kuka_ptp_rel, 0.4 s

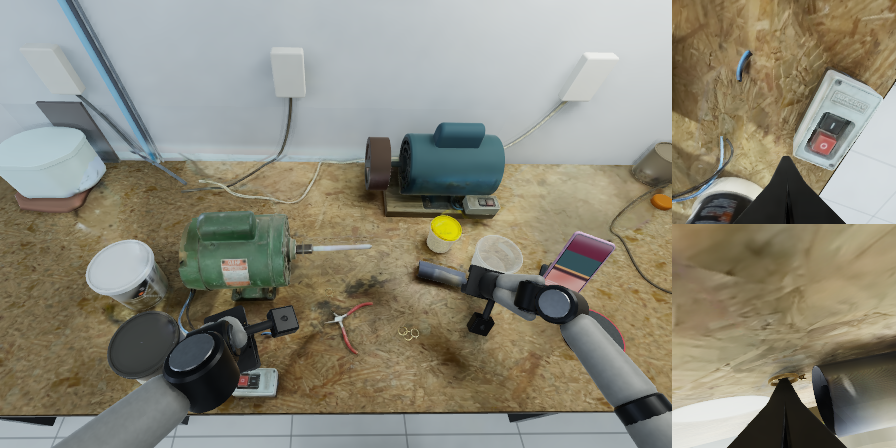R joints -8 32 -15 -93 -112 -40 -31, 546 -218 13, 57 5 -82, 20 96 20, 0. L joints 7 83 -5 -148 -4 62 -59, 346 283 112, 10 -2 -99, -93 -36 -9, 0. Camera 180 128 721, 60 -2 -80, 0 -100 2

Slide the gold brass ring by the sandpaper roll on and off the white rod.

R: PTP_REL {A1 -0.61, A2 -0.21, A3 0.01, A4 0.56, A5 0.09, A6 -0.25, A7 0.07}
